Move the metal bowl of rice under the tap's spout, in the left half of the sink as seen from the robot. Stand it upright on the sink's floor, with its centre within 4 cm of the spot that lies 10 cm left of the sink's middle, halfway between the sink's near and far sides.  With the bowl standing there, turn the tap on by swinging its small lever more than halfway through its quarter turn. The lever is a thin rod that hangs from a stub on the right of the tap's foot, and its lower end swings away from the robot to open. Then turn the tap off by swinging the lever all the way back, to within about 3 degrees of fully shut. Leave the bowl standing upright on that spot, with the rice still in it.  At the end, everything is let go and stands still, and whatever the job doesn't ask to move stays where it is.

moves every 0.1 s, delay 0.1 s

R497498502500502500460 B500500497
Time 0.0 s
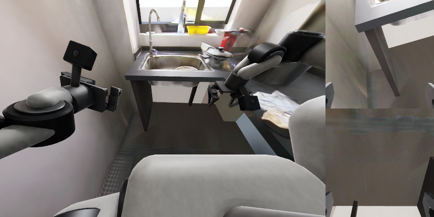C546 R560569319496600502400496501089e619520257 L452542316506536593595528483089e428536192

R493497505500504500460
R486492510499510500465
R480487513499514500485
R478482515499517500500e492497515
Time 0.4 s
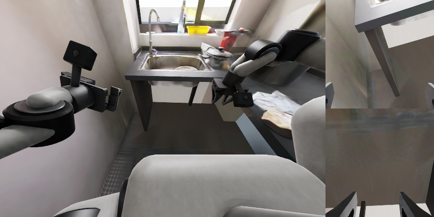C546 R557567322497600501401497512040e619521260 L452542316506536593595528483089e428536192

R481477516500518499500e489482511
R486470516502519498500
R487468513502518499500
R491472508500517499500
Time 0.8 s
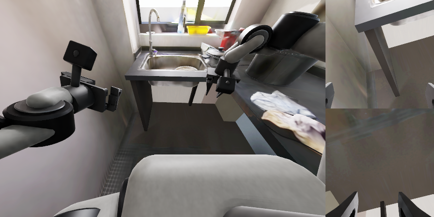C546 R551559327498600500408498538039e616517264 L452542316506536593595528483089e428536192

R494473506500517498500
R496477503501512498500
R497484501501506499500
R499494500499503500500
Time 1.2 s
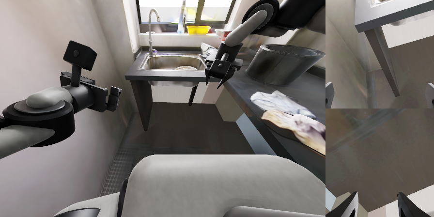C546 R549549329500600502417499556039e612509263 L452542316506536593595528483089e428536192

Re497495499
hold
hold
R498500501
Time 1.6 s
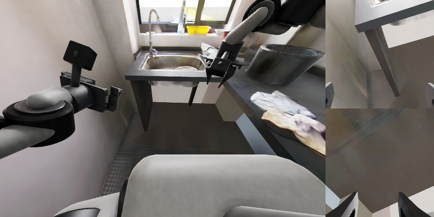C546 R549549329500600500419500558039e611507262 L452542316506536593595528483089e428536192

R498500501
hold
hold
hold
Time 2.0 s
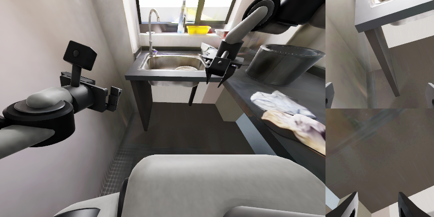C546 R549549329500600500419500558039e611507262 L452542316506536593595528483089e428536193

hold
B505500499
B510500499
B515500499
B518500499
B519500499
B519500499
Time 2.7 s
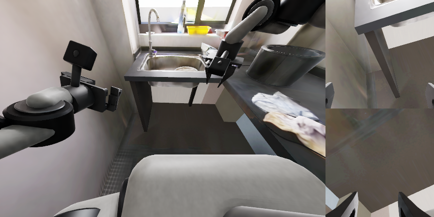C546 R546550331500600500419500558039e608508264 L449543319507536593594528483089e425537195

B519500498
B519500498
B519500499
B519500499
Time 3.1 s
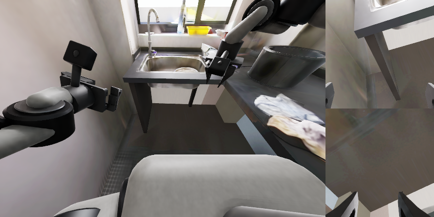C546 R550549331500600500419500558039e612507264 L453542319506536593595528483089e429536195

B519500499
B519500499
B519500498
B519500498
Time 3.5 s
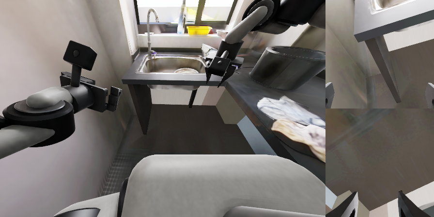C546 R550553327500600500419500558039e612511260 L453547315507536593594528483089e428540191

B519500499
B519500499
B519500499
B519500499
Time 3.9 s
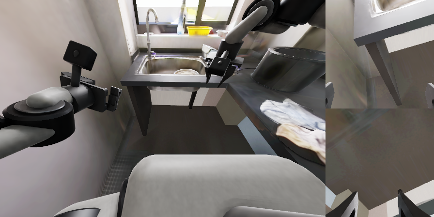C546 R551551331500600500418500558039e613510264 L454545318506536593595528483089e430539194

B519500499
B519500498
B519500498
B519500499
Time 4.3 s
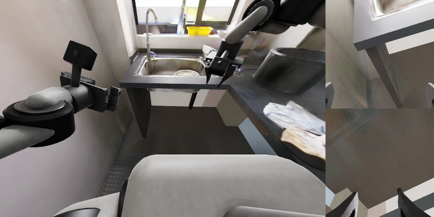C546 R548551330500600500419500558039e610509263 L452544318506536593595528483089e427538194

B519500499
B519500499
B519500499
B519499499
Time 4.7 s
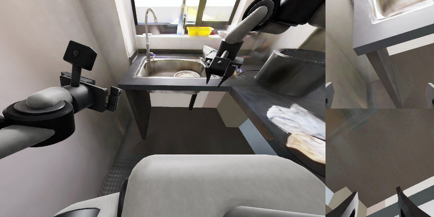C546 R550550326500600500419500559039e611508259 L453543315507536593594528482089e428537191

B519499498
B519499498
B519499498
B519499499
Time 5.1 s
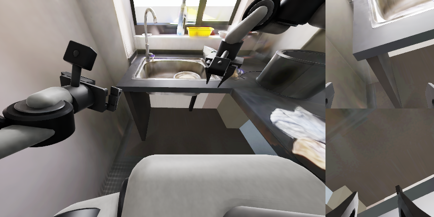C546 R549552335500600500418500557039e612510269 L452545322505536593595528484089e429539197

B519499499
B519499499
B519499499
B519499499
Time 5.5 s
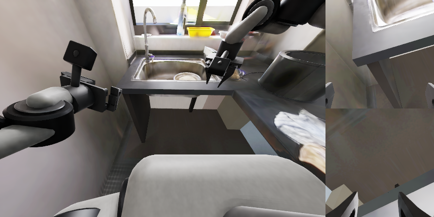C546 R552550333500600500418500558039e614509266 L455544320506536593595528483089e431538196

B519499498
B519499498
B519499499
B519499499
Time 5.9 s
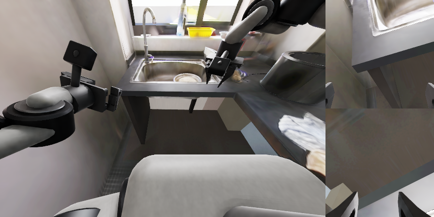C546 R549551329500600500419500558039e611509262 L452544317506536593595528483089e428538193

B519499499
B519499499
B519499498
B519499498
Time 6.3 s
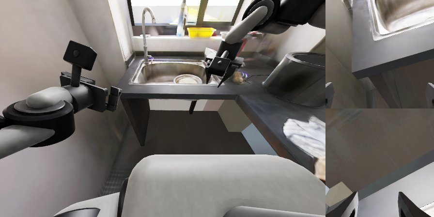C546 R550551331500600500419500559039e611509263 L453544319507536593594528482089e428538196

B519499498
B519499499
B519498499
B519498499
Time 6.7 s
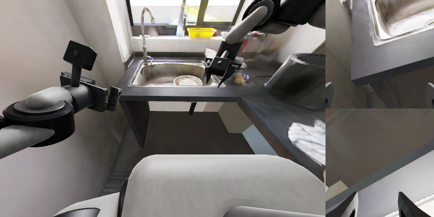C545 R553553332500600500418500557039e616511266 L456546319506536593595528484089e433540195

B519498499
B519499499
B519499499
B519499498
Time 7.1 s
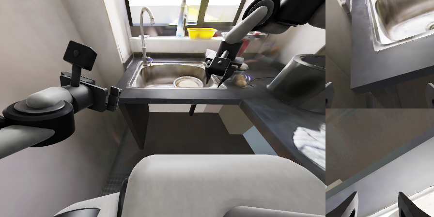C546 R551548331500600500419500558039e613506264 L454542319506536593595528483089e430536195

B519499498
B519499499
B519499499
B519499499
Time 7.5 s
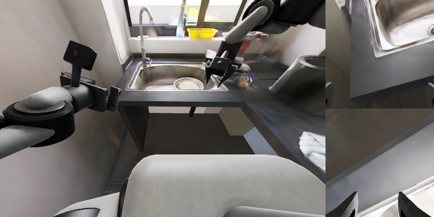C546 R550551331500600500418500557039e613509264 L454544318506536593595528484089e431538193

B519499499
B519499498
B519499498
B519499499
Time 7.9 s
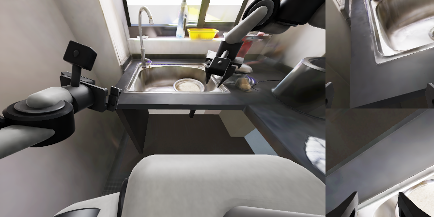C546 R548546327500600500418500558039e611505261 L451540314506536593595528483089e428534190

B519499499
B519499499
B519499498
B519499499
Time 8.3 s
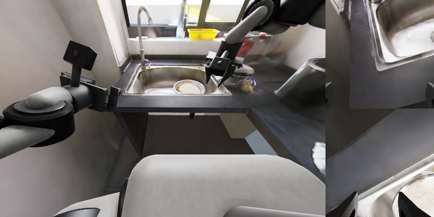C546 R550551330500600500418500557039e613509264 L453544317506536593595528484089e430538193

B519499499
B519498499
B519498499
B519498498
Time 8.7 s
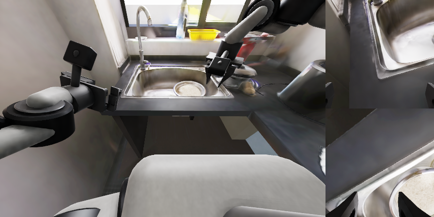C546 R549549333500600500418500558039e611507266 L452543320506536593595528483089e429537196

B519499499
B519499498
B519499499
B519499499
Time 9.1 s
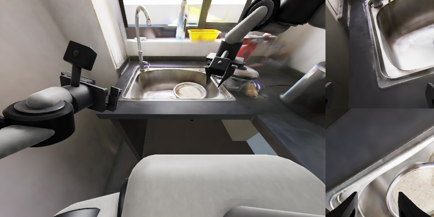C545 R552551326500600500419500559039e614509259 L456545315507536593594528482089e430538191

B519499498
B519499498
B519499499
B520499499
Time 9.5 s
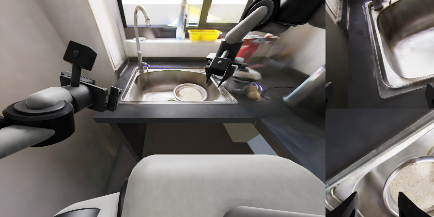C546 R548550334500600500418500558039e611508268 L452544321506536593595528483089e429537197

B520499499
B520499499
B519499499
B519499498
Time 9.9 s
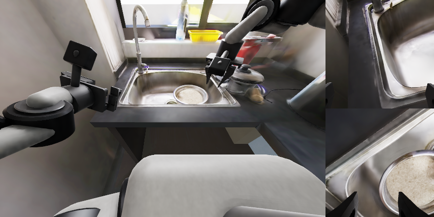C546 R550549331500600500417500556039e614507265 L454542317505536593595528485089e432536192

B519499498
B519499499
B519499499
B519499499
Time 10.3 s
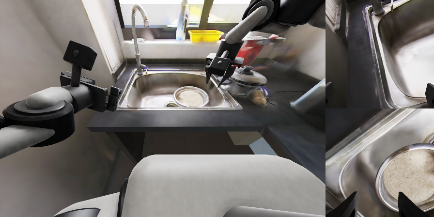C545 R546551335500600500417500556039e610510270 L450545320504536593595528485089e429539195

B519498498
B519498498
B519498499
B519499499
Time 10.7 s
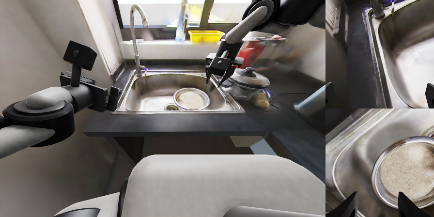C545 R550550333500600500418500558039e612508266 L453543320506536593595528483089e429537196

B519499499
B519499498
B514499499
B509499499
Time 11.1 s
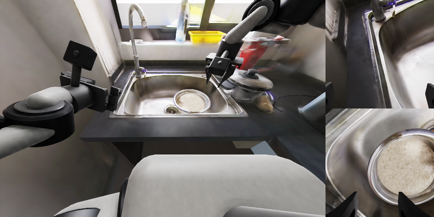C546 R555550332500600500418500557039e618509265 L459544318506536593595528484089e435538194

hold
hold
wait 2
R500504501500502500500
R500507502500503499500
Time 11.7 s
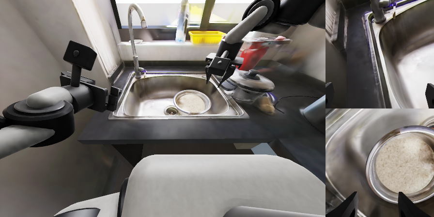C546 R555550331500600500418500557039e618509264 L458544317506536593595528484089e435538193

R500511504499506499500
R500513504499507499500e494494501
R500516504498507499500e493493500
R501508506500507499500
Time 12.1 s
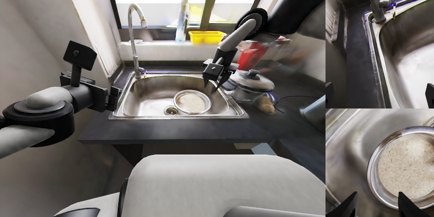C546 R555557331501600497422503563039e617508265 L459544317506536593595528484089e435538193

R500504508502507499500
R501511505500508499500
R501515503499508499500
R500514504499508499500e494495502
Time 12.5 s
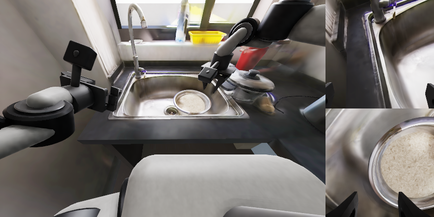C546 R556560333502600497429504571039e616508266 L458544317506536593595528484089e435538193

R500513503498507499500e493493502
R501508505500507499500
R500506506501508499500
R501514502499508499500
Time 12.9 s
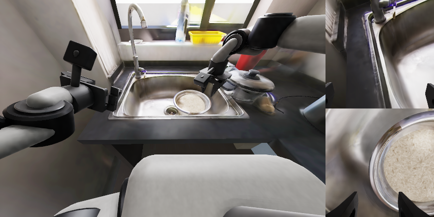C546 R556565334503600494436506577039e614507267 L458544317506536593595528484089e435538193

R501516502499508499500
R501513503499507499500e494496503
R501513502499507499500e493495503
R501510503500508499500
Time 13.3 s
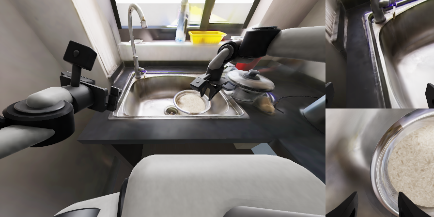C546 R557572335504600491444510583039e613507269 L458544317506536593595528484089e435538193

R500509504501508499500
R502514501499508499500
R502512501499507499500
R502511501499506499500e495497504
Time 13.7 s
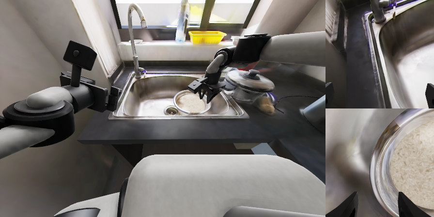C546 R557576335504599490453510588039e611507271 L458544317506536593595528484089e435538193

R502512501499506499500e494496503
R501508501500506499500
R500505503501505499500
R501506501500505500500
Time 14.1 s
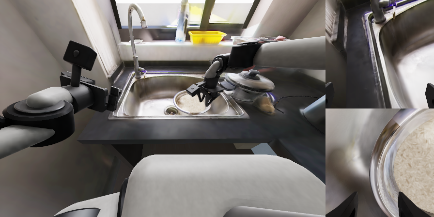C546 R557581335505599489460512591039e610507272 L458544317506536593595528484089e435538193

R502508500499505500500
R502508500499505499500
R501508499499504499500
R500505500
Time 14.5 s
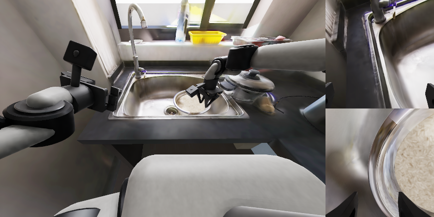C546 R558584335505599488465513593039e609507273 L458544317506536593595528484089e435538193

R501504501e497496500
R502506500e496496499
R501504500
R499501502
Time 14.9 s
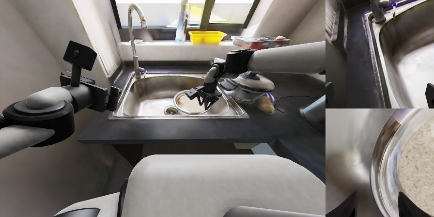C546 R559587335505599486467515593039e609507274 L458544317506536593595528484089e435538193

R500502501
R501504501
R501505500
R501506499
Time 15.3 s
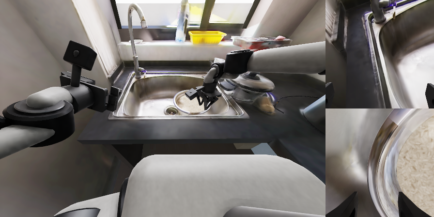C546 R558587335505599487466514593039e608507274 L458544317506536593595528484089e435538193

R501506499
R501506499
R501505500
R500503500
